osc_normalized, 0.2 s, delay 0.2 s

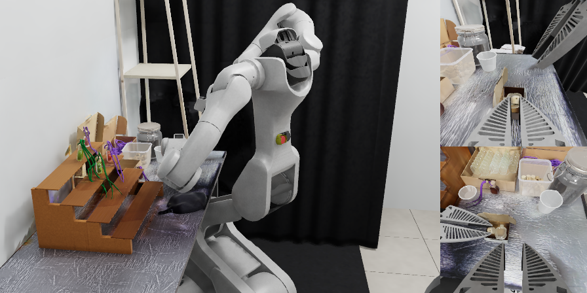R 174 -70 108, 35 32 -88, 68 -74 0, 35. L 164 27 50, 57 -63 -53, -74 -68 0, 16. Base. Camera -1224 1324 831, 63 -69 -34, -74 -67 0

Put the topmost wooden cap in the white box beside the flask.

[0.000, 0.000, 0.000, 0.000, 0.000, 0.000, 0.40, 0.000, 0.000, 0.000, 0.000, 0.000, 0.000, 0.56, 0.000, 0.000, 0.000]
